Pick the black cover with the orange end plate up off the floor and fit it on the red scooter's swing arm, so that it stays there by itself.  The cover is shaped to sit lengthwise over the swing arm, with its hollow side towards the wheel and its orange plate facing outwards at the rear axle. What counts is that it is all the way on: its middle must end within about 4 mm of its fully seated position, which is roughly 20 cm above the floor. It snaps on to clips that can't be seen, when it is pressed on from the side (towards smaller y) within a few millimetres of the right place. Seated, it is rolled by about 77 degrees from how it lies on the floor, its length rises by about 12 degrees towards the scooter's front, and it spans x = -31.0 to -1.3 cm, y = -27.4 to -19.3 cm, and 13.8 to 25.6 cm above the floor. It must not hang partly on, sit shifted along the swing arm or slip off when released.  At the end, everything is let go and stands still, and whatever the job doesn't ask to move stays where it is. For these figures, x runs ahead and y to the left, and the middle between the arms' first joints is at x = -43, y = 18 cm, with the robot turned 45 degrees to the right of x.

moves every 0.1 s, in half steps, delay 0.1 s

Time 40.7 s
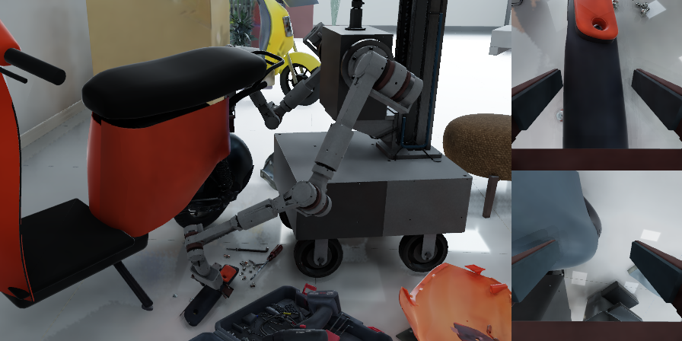C519 R478658814501600499491501600078e521649830 L470743646512575565586525455077e534634587

L500502500500500498460
L498500500500500498460
L498500500500500500460
L500500500500500500460
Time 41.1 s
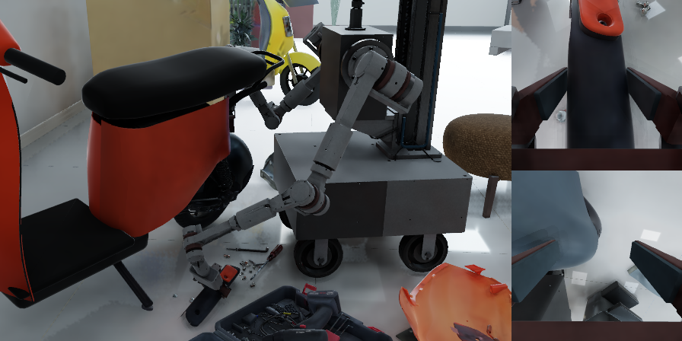C519 R478658814501600499491501600078e521649830 L469743646512575565586524455061e533634588

L500500500500500500460
L500500500500500500460
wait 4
L500488500
L500476502500500502490
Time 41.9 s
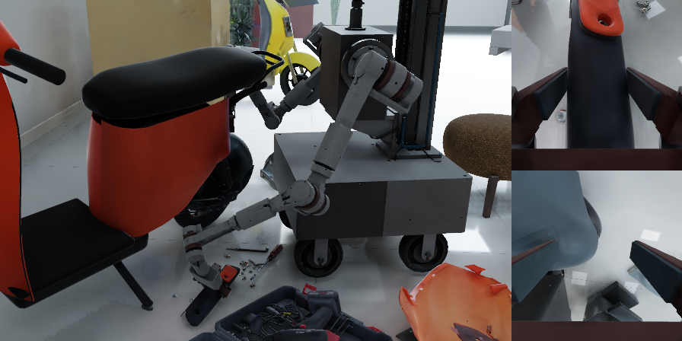C519 R478658814501600499491501600078e521649830 L469743646512575564586524455061e533634588

L500484500
L508486501499498506490
L511480507501494512490
L518478506501494514490
